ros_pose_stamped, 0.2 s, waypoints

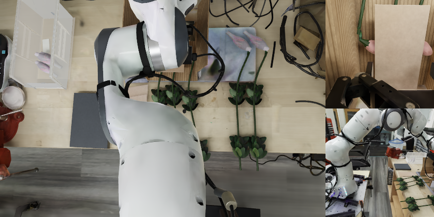R 761 90 101, 8 0 -100, 4 100 0, 85. Camera 469 -8 865, 12 15 -98, 2 -99 -15
pose: {position: {x: 0.7607, y: 0.0900, z: 0.1006}, orientation: {x: 0.018, y: 0.999, z: 0.000, w: 0.040}}
gripper: {position: 0.0854}

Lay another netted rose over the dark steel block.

pose: {position: {x: 0.7558, y: 0.0901, z: 0.1342}, orientation: {x: 0.017, y: 0.999, z: 0.001, w: 0.035}}
gripper: {position: 0.0851}
